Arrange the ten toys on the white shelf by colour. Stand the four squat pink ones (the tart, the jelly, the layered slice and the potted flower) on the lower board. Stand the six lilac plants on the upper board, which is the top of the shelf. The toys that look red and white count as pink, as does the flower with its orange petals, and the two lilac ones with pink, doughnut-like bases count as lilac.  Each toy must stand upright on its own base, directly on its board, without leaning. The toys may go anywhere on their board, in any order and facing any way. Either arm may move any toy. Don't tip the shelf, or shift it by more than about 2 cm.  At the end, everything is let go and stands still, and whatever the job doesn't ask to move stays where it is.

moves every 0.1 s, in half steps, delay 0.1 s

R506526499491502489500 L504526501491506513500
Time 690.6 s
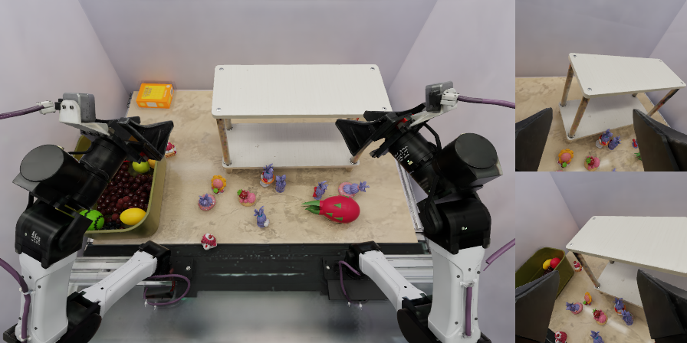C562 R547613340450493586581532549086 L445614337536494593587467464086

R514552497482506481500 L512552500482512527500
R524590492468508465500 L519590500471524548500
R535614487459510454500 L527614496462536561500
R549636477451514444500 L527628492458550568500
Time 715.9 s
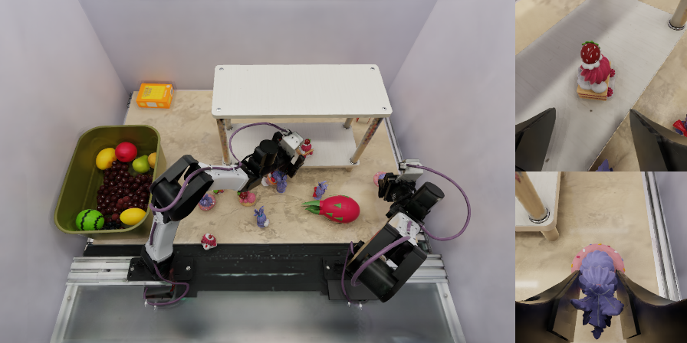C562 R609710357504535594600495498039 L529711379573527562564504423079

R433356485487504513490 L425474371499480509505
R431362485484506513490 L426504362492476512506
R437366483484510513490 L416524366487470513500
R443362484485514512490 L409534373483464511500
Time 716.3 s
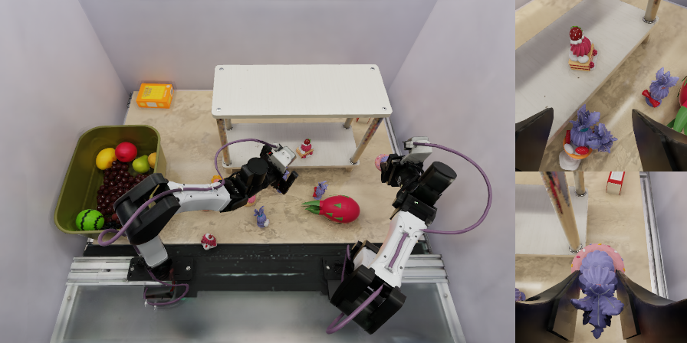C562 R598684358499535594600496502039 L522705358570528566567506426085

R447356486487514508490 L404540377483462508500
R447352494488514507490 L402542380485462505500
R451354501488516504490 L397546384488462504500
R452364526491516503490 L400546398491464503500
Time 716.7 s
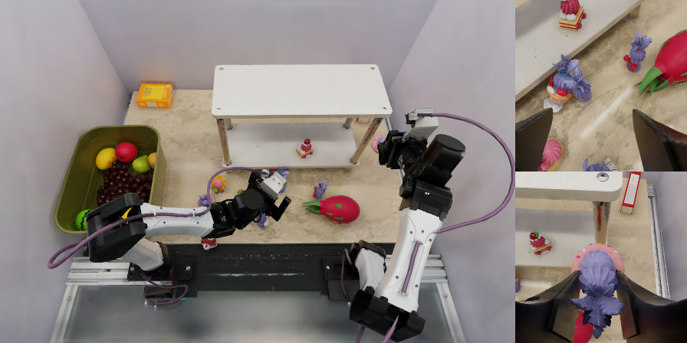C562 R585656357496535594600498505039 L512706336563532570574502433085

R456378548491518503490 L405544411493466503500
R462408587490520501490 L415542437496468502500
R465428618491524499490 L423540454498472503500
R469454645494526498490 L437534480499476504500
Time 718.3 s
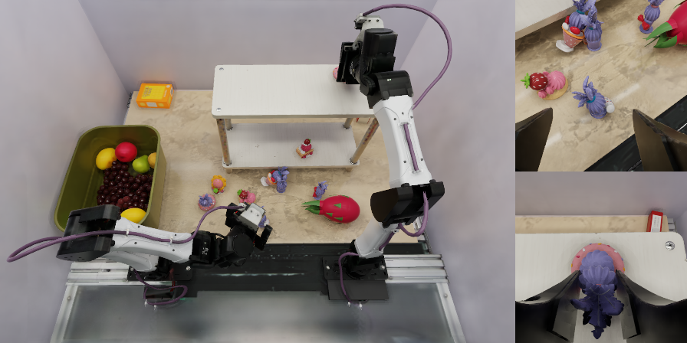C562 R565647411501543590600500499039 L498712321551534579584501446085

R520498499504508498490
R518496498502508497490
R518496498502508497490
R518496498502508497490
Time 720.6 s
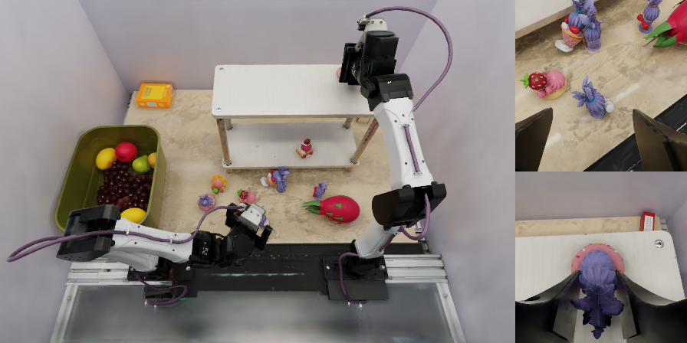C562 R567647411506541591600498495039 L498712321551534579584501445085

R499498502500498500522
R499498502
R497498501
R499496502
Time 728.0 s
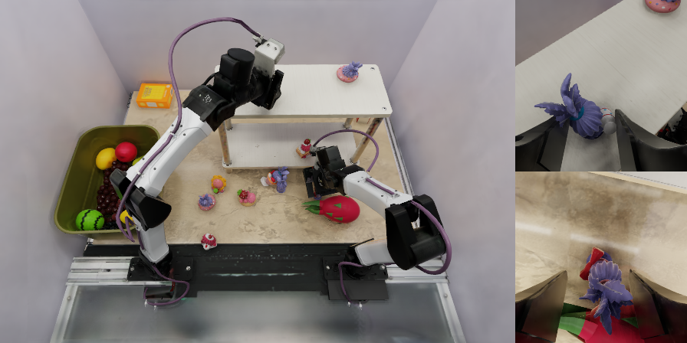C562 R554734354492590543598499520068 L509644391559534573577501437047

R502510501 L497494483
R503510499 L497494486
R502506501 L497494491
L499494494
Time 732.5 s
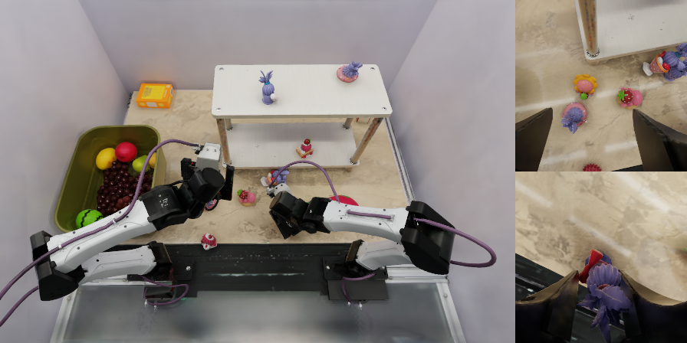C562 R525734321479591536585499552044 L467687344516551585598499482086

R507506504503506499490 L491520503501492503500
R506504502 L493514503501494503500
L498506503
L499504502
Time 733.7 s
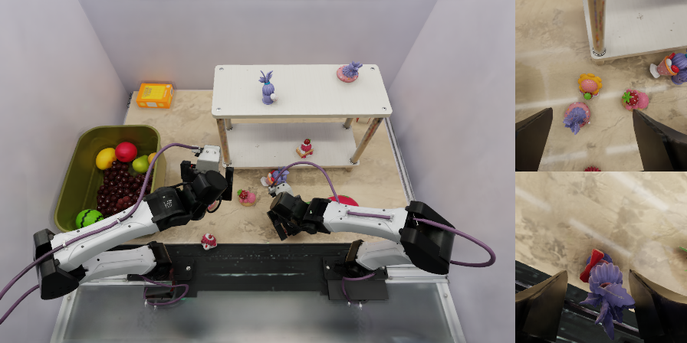C562 R525735322480590538587498550068 L466690344511550586599501487086

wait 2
R498464499 L491520489500498500500
R498428499 L482540481500492500500
R498376503496498499500 L466566468503486499500
R494334506493496500500 L457576464507480497500
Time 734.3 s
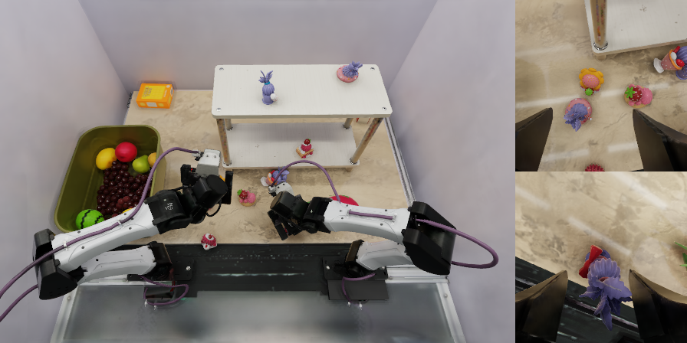C562 R525729322480590538587498550068 L464696341510552585599502487086

R513358484516506505508 L453574466508478496500
R537404455537514510508 L454568472512476493500
R558476433553520514509 L460550481512478493500
R560512446562528522500 L464540486511480495500
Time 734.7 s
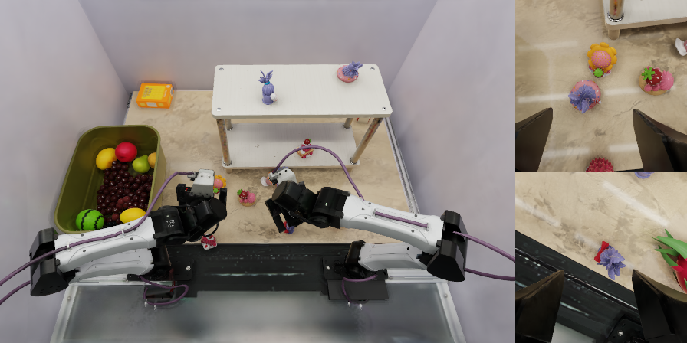C562 R523709318471581550586499551076 L458709335505550587600503493086

R549528480558534524500 L474518495508484496500
R534522503552534527500 L480504501507488497500
R514498519538530525500 L486496503506492499500
R506484523526524522500 L486496503504494501500
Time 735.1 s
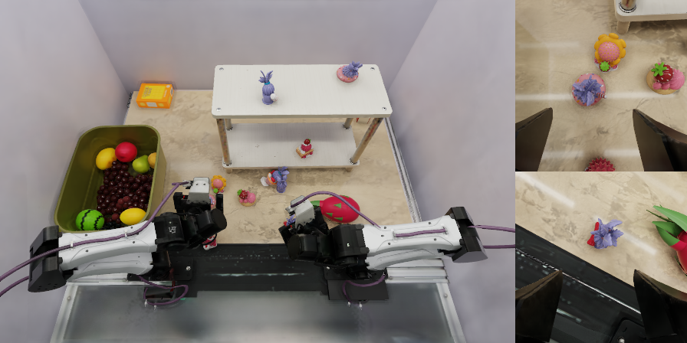C562 R530717312469566569589494545079 L456712334502548588600500498086

R500478522515518517500 L487496501503496502500
R499482516509512511500 L487498501502496504500
R501488513507508507500 L489498502
R502492508507506504500 L490500501
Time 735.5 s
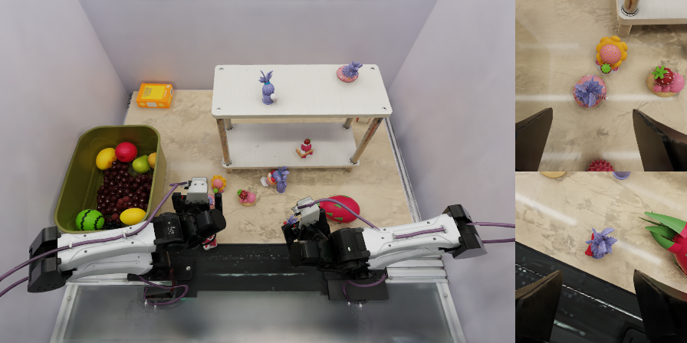C562 R530715314470560574592498540079 L456711334501547588600499499086

R501494506505504503500 L496500499
R502496504
hold
hold
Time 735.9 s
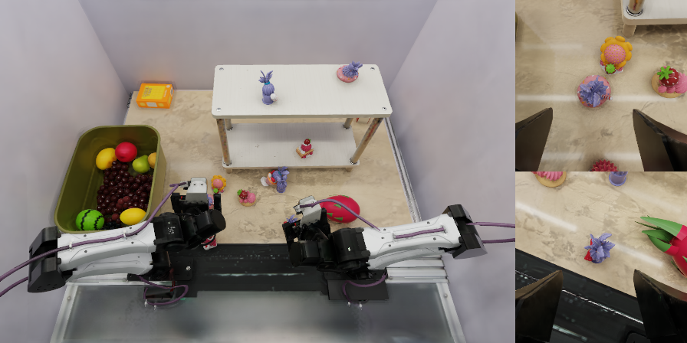C562 R530714315471558576593499537079 L455711334499547588600501500086

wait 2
L504498501
L504498501
L502496501
L502496501
R501510503499496497500 L503506507
R500520507499494497500 L504518512
R496534514499490497500 L504534519
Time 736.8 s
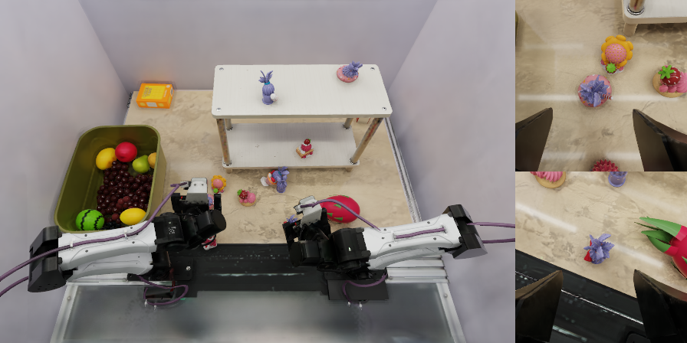C562 R531715315470558576593498538079 L455712334499546589600501500086

R488540518498488499500 L503550524
R477546521496486502505 L507556529
R468546520495484504505 L516554530498506496500
R461546520496484507500 L521550530500508493500
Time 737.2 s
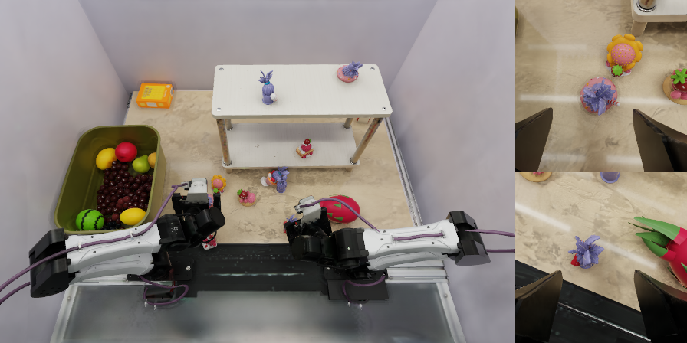C562 R533723319472558576592494538083 L453719338496546589600503504086

R456544519497484508500 L523546530500510493500
R453540517497486508500 L523542530501510491500
R453538517497488508500 L525536531502510489500
R455526514498490511500 L526528527502510489500
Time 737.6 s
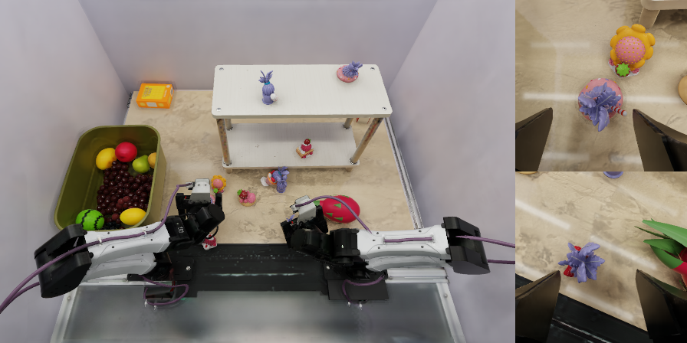C562 R531731323471559575591493541083 L452728342495547588600505503086

R459520511497490512500 L525522524502510489500
R463508509498490513500 L524510518502508489500
R467504507498492513500 L522506514502508489500
R472502503498492511500 L516504508501508491500
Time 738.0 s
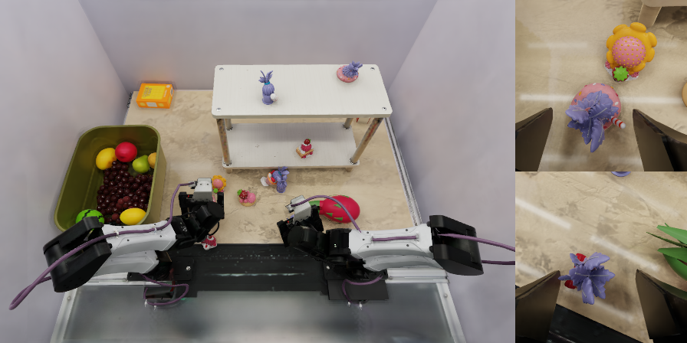C562 R529734325469559575591495542083 L454731344496547588600503502086

R476500501497492508500 L511504505502506494500
R479498498497494505500 L508504503501506496500
R482500498497494505500 L509504501499506497500
R484500499497494505500 L507504500499506497500
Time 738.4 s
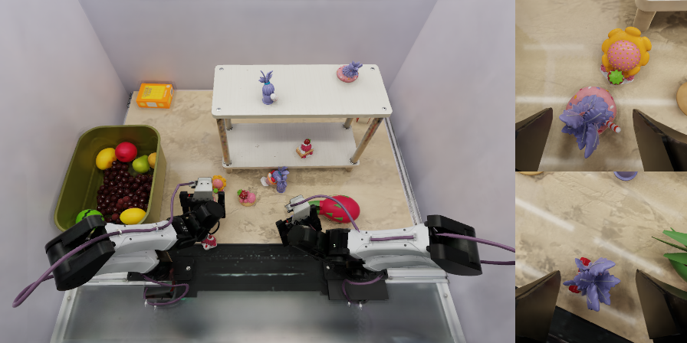C562 R528734325468558575590496542083 L455731345498546589600501502086

R484498499497494505500 L507504500498506499500
R487500498498496503500 L504504501
R491500499 L504504501
R494500498
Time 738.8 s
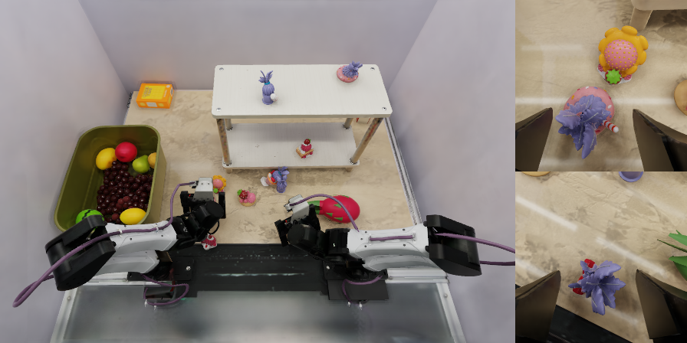C562 R526734325466559573590498544083 L455731345500546589600501500086

R496498499
R497496501
hold
hold
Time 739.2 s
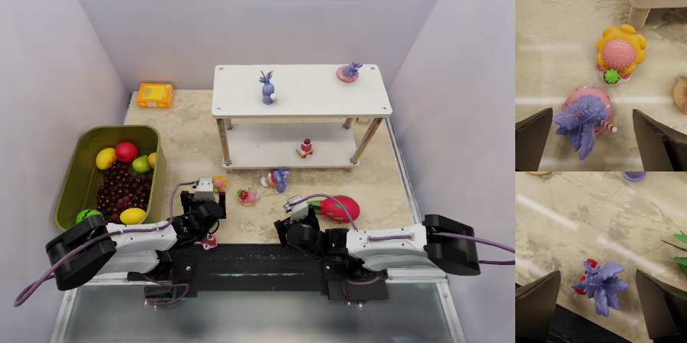C562 R526734325465559573590498545083 L456731345501547589600501499086

hold
R500498500500500500460 L498500499500498500460
R500498500500500500460 L498500499500498500460
R500498500500500500460 L498500499500498500460
R500498500500500500460 L498500499500500500460
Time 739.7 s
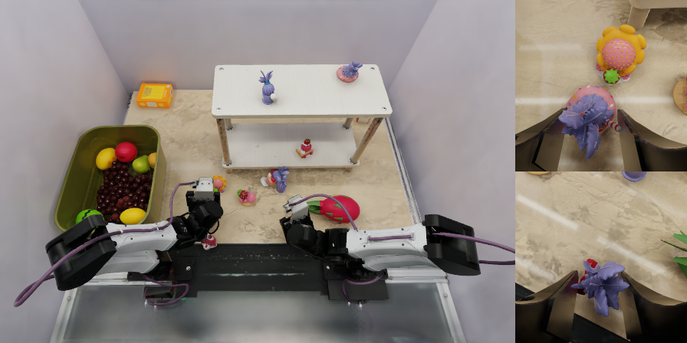C562 R526734325465559573590498545041 L456731345501546589600501499053

R500498500500500500460 L498500499500500500460
R506504499499500497467 L498500499500500500460
R504504498499500497467
R504502498499500497467
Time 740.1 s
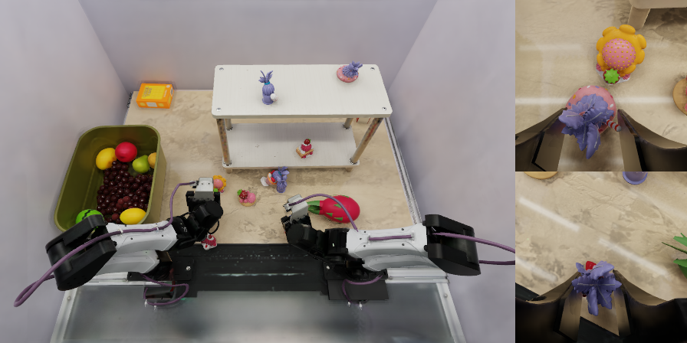C562 R525734325464558573590499544033 L456731345501546589600501499053

R505476496 L498478499
R507448497 L498456499
R517400499498504499490 L502416494
R524364504499506502490 L512380493
R552348522499514497490 L519346500501506498490
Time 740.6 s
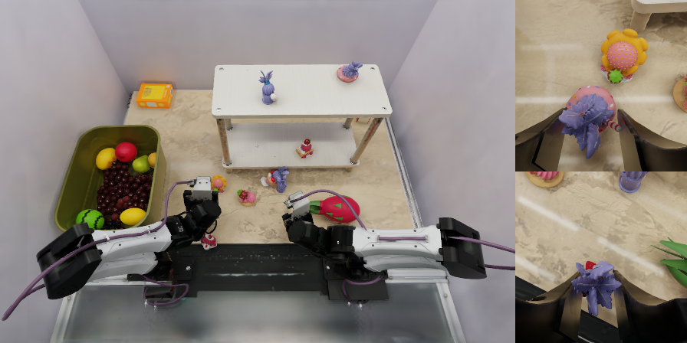C562 R525721325463557574590501544033 L456723344501546589600499499053

R577354539497520491490 L517336504499512504490
R598370558495526485490 L514336512496516509490
R601376562494526484490 L521340516494524513490
R595378563493522486490 L525340524493528514490
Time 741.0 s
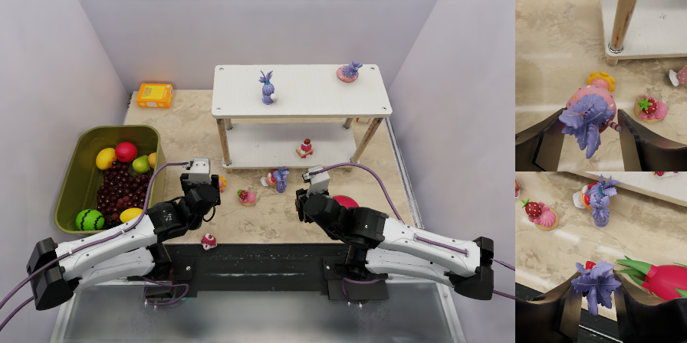C562 R537695335475555579596502528033 L460696347508543590600496494053

R588372563493518488490 L530342527494532513490
R581372566494516491490 L536342529494536513490
R573374567494512491490 L539340528495540511490
R569378570493508493490 L542338530494542508490
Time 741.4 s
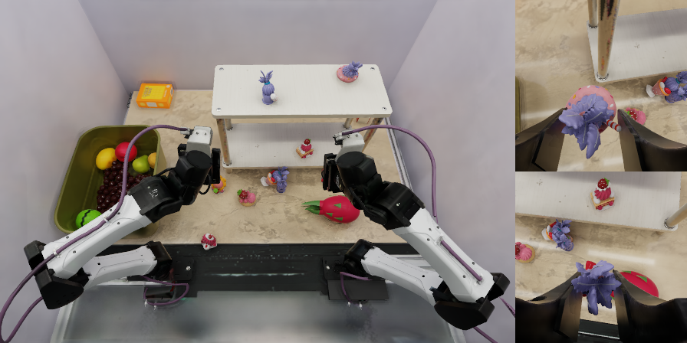C562 R553672346491556583600501510033 L464670353516545588598498482053

R567374573493506496490 L545340534496544507490
R569372577494504498490 L546350542496546507490
R568374578494504498490 L548360551496546507490
R565384579496500499490 L553386569497546505490
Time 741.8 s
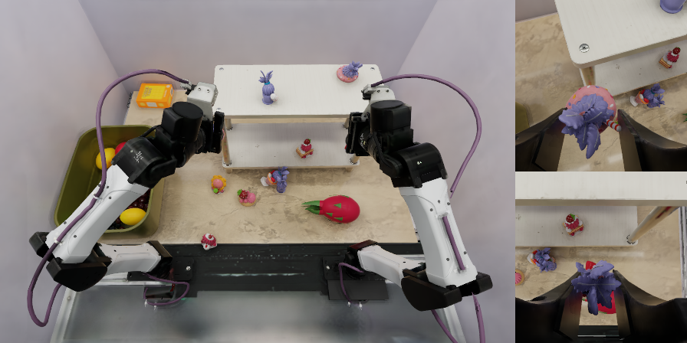C562 R567651360503558581600499498033 L470645362529546584595499468053

R559400582496498499490 L558408583498546506490
R548438599494494501490 L566452596499540504490
R538466616494494501490 L574482602499534504490
R517512612494492501490 L569516581499526502490
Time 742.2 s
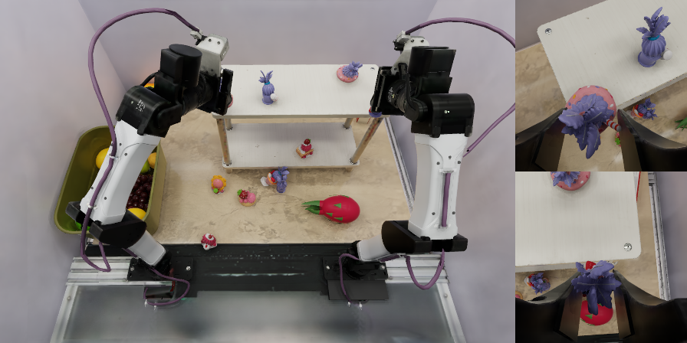C562 R578636376506558582600499494033 L478635379539548579590500456053

R503542605497492501490 L558528565503520499490
R493550565499492502490 L536524533505514496490
R494526549509494501490 L523502523512510493490
R495500537516496501490 L516484515515508491490
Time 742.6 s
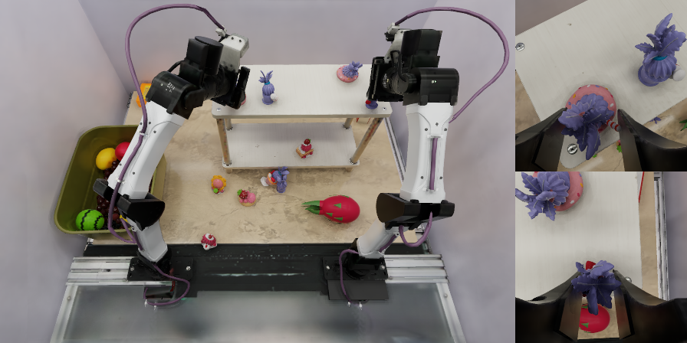C562 R579647387504566575600498496033 L484644387542552575587501451053

R495486526519496500490 L510486507512508493490
R496490517516496501490 L508490503509506494490
R496494517513496502490 L506492502506506494490
R496494514512498500490 L506492502506506494490
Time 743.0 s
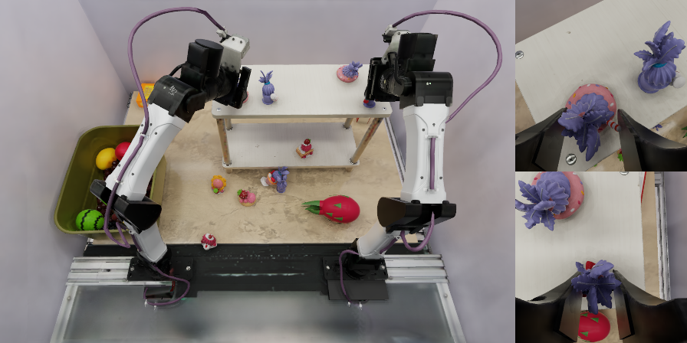C562 R579647388504562578600498496033 L485644388543549576587501451053

R497494515509498501490 L507492500505506496490
R497494512507498500490 L507492500503506495490
R497494512506498502490 L506494502502506497490
R497494512506498502490 L506494499502506497490
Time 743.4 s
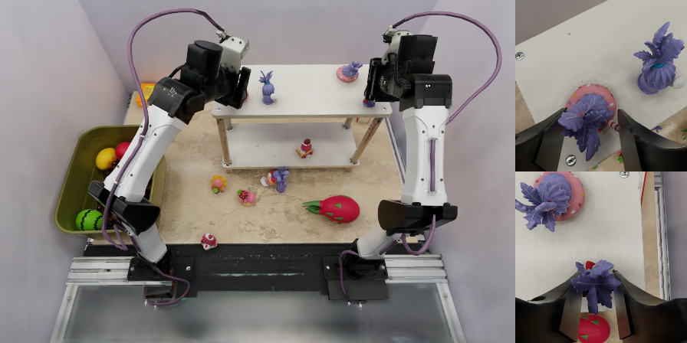C562 R579647389504561579600498496033 L485644388543548576587501450053

R497494512506498502490 L506494499502506497490
R498494511506498502490 L506494499
R497496508 L503494499
R498496503 L501494498
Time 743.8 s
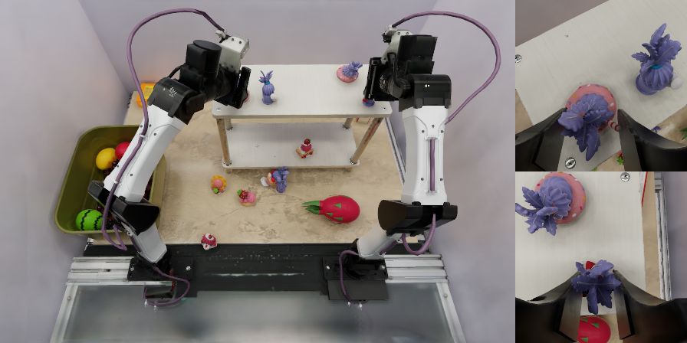C562 R579647390503560580600499497033 L486644388545548575586500449053

R500496500 L501494498
R499496497 L500494500
R501496496 L500494500
R502496497 L498494499
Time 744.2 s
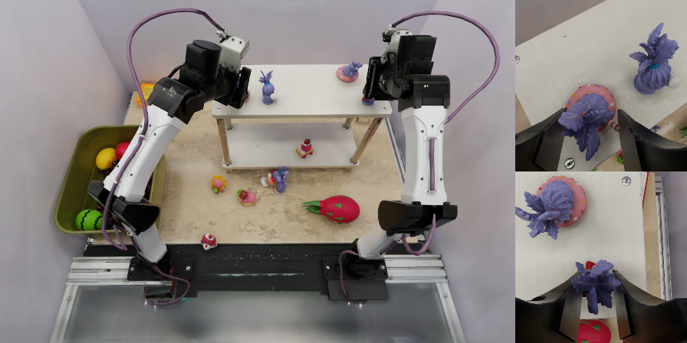C562 R579647391503559580600499497033 L486644388546548575585500448053

R502496497 L498494499
R502496497 L498496499
R502496497 L500496500
R499496497 L500496500
R499496497 L500496500
R499496497 L500496500
R499496497500500500536 L498496499502498501527
R499496497500500500536 L498496499502498501527
R499496497500500500534 L497496501502498501526
R499496497 L497496501
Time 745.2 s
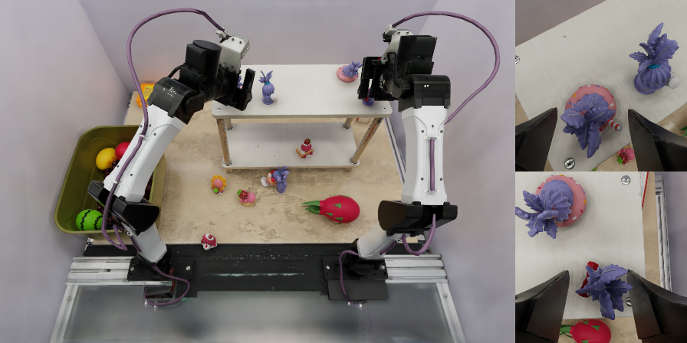C562 R579647390503560580600499497068 L486644388546548575585500448079

R498496499 L497496501
L497496501
L497496501
R499486473 L483482475
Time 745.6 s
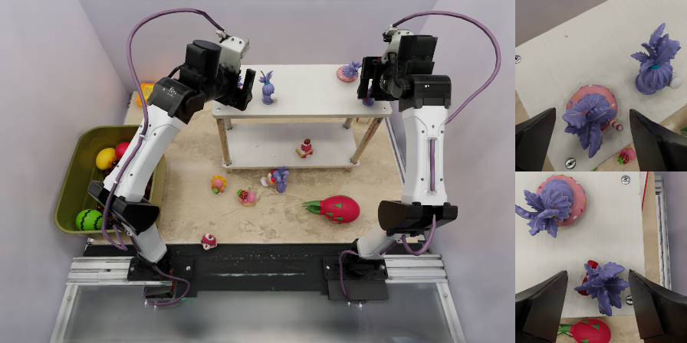C562 R579646390503559580600499497068 L486644388545548575586500448079

R498474441 L469468449
R492464399 L445460409
R488456370500498500500 L428460381497498501500
R470508382496498499500 L428524383492492504500
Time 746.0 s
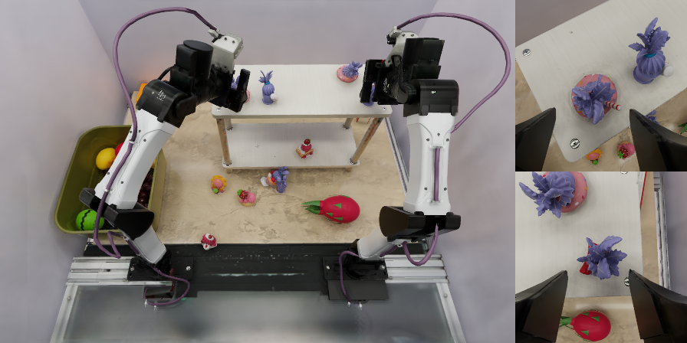C562 R578640379503558582600499497068 L479637379545545577586500449079

R455570408488496500500 L441590404486486507500
R442640450484496499500 L461664439479482510506
R443662489489498498500 L478686471483478508506
R445660514503504499500 L487682491492476502500
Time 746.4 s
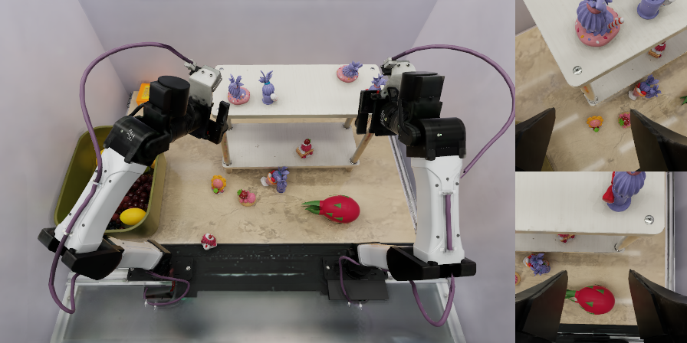C562 R569655361498564577600498505068 L469653362538553576588502453084

R446644524516506501500 L489666495501476496500
R446632527524506504500 L489650495509476489500
R445628529528506504500 L492640497516476487500
R443628532527506506500 L494642498517476485500
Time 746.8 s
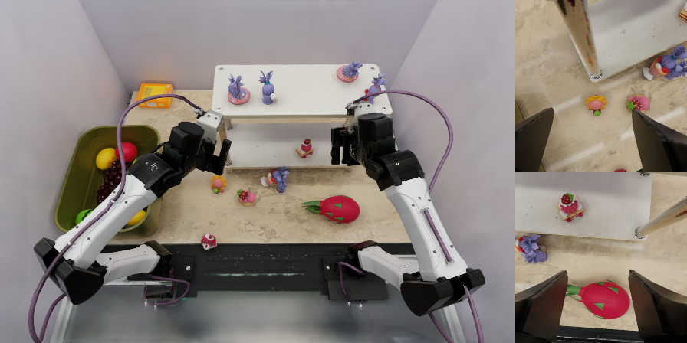C562 R560681359495563577599496509068 L465682357530557577592504462084

R440634532522506507500 L494644498517476485500
R444624537512506508500 L493634500517478485500
R449612538504508508500 L491622499517478485500
R457590539500508507500 L496590502515482484500
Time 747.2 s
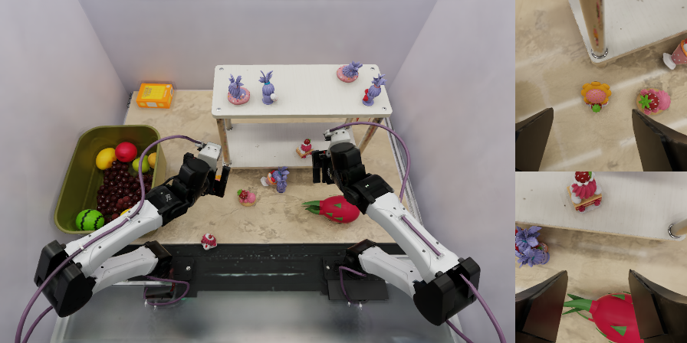C562 R552702359492562578599496512068 L462708354524554581595505469084

R465580532495506504500 L499566504515484484500
R480554523498506503500 L503532509512488486500
R490532515501506503500 L505516511508490488500
R496522509502506501500 L503508507504494493500
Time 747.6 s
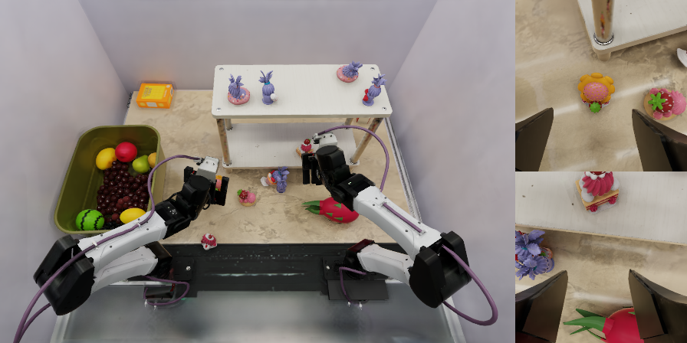C562 R547709363491563577599498512068 L462715354522547585597502474084

R499522504500506500500 L501512503501494496500
R502524501498506499500 L498520499
R503526499497506498500 L496524495
R504526498497506498500 L496524495494498501500
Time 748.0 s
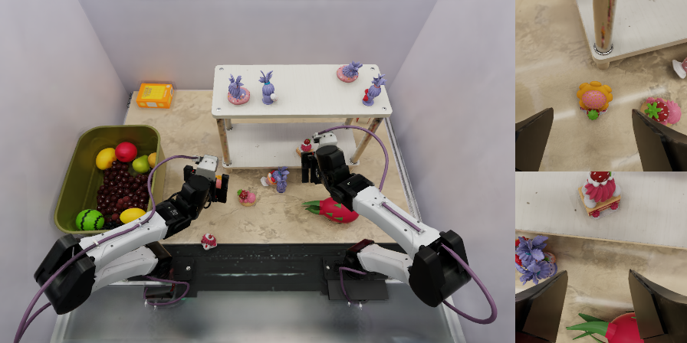C562 R547710363491562578599499512068 L462714355522545587597500476084

R504518501 L496516495
R503508502 L498506499
R501498503
hold
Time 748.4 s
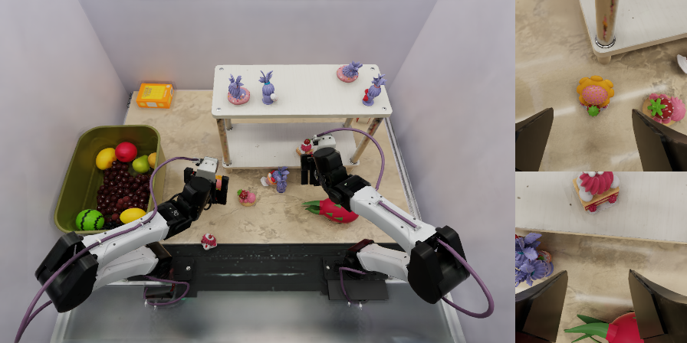C562 R547712363494563578600499509068 L462716354521547586597500476084

hold
hold
R496508509
R493516522497498501500
R489524531
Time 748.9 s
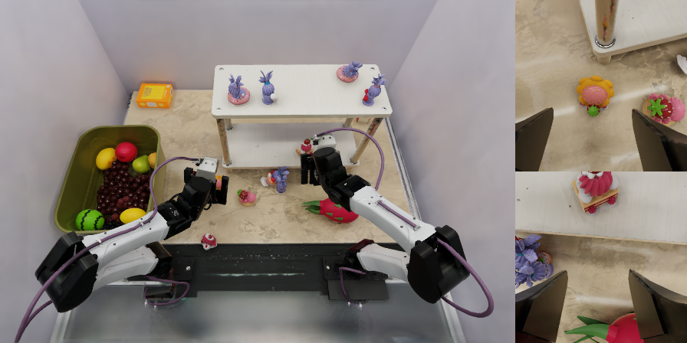C562 R547713364494563577600498509068 L462716354521547586597500476084

R486524536497498501500
R479516539499498502500
R474510543
R467502543501498506500
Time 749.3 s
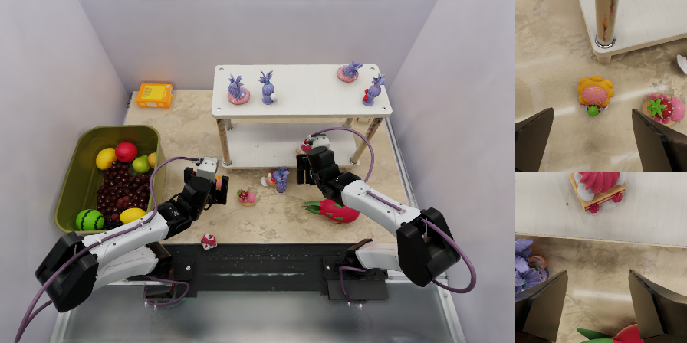C562 R545721367496567574600496509068 L462716354521547586597500476084

R462498542503498507500
R455490535506498506500
R448486528506498506500
R444480520506498506500
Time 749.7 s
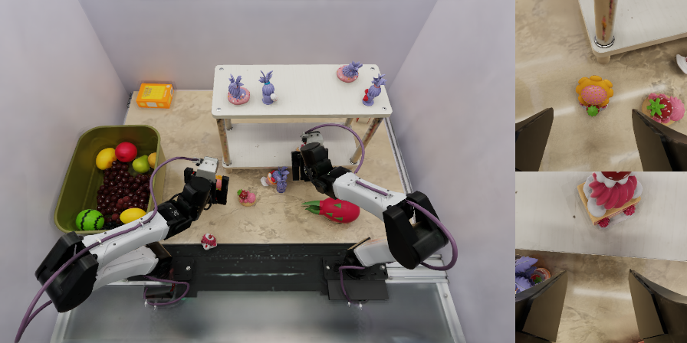C562 R541723371495568573599496510068 L462716354522547586597499476084

R447474518507500504500
R451470516507502504500
R455470511505504503500
R458474509
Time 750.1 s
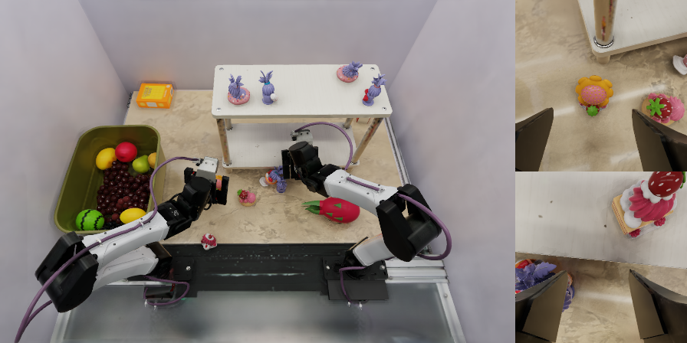C562 R532721373493566575599498511068 L462716354522547586597499476084

R463478505
R480486501
R493492500
R512476493498500496500
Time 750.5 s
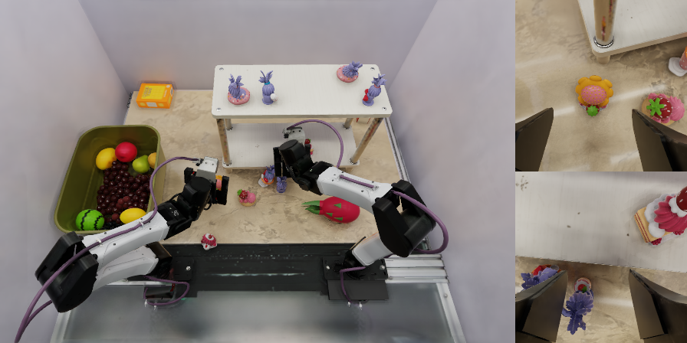C562 R527718373492565576599499511068 L462716354522547586597499476084

R522456485499498497500
R529438464506478499500
R531418446515460503500
R517442434516436505500
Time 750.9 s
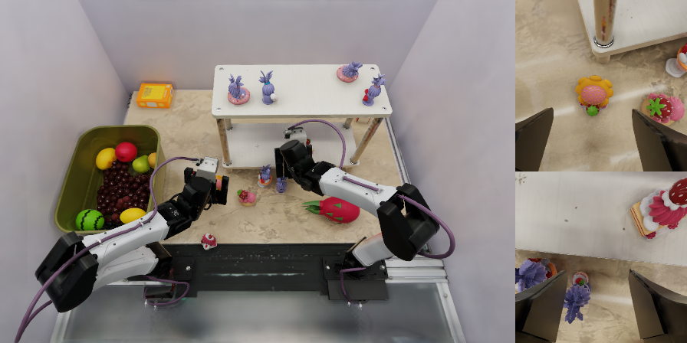C562 R529713370488563577599500515068 L462716354522547586597499476084

R502484432514422504500
R480520436509412501500
R464534438509406501500
R460516447514414504500
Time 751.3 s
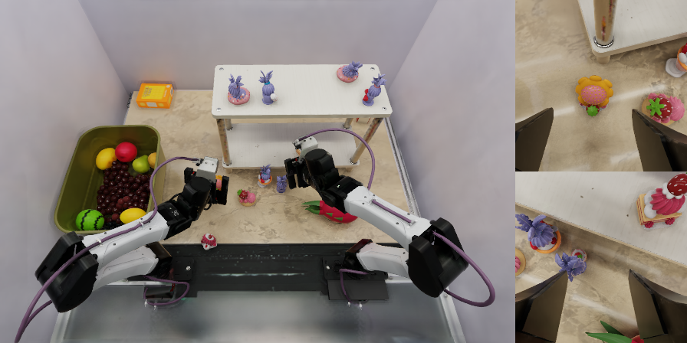C562 R532714360464561571589501545068 L462716354522547586597499476084

R460494455518422509500
R467480471518442509500
R473476482516460508500
R479480491512474508500
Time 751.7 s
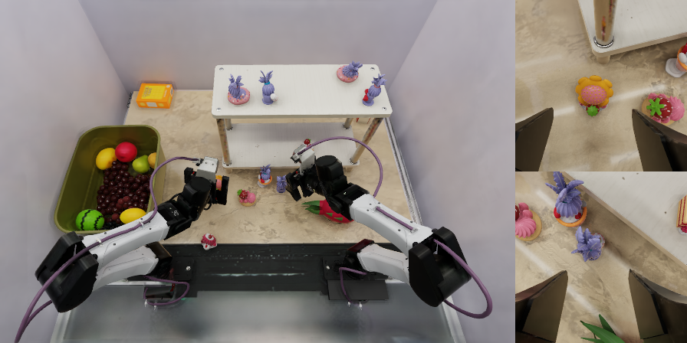C562 R529716355445557561574501567068 L462716354522547586597499476084

R487484494508482506500
R492486494507488504500
R493486496505490503500
R495488497505492503500
